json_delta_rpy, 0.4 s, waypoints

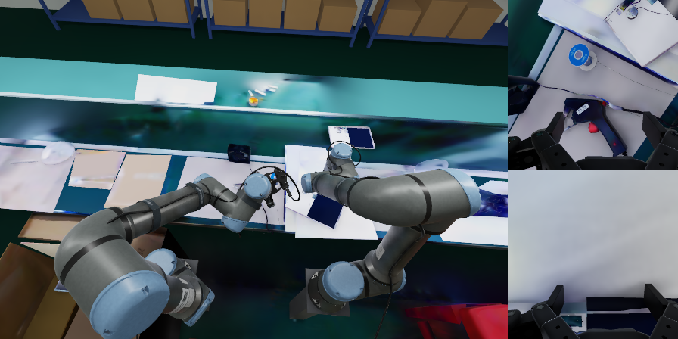R 455 -326 18, 0 0 -100, -40 -92 0, 88. L 338 -36 180, 47 -11 -88, -79 -51 -36, 87. Camera -186 -10 1079, 57 2 -82, 7 -100 2

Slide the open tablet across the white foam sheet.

{"right": {"position": {"x": -26.7, "y": 8.3, "z": -0.1}, "rotation": {"roll": 0.0, "pitch": -0.1, "yaw": -2.2}}, "left": {"position": {"x": 0.1, "y": -0.2, "z": 0.0}, "grip": 1.00}}
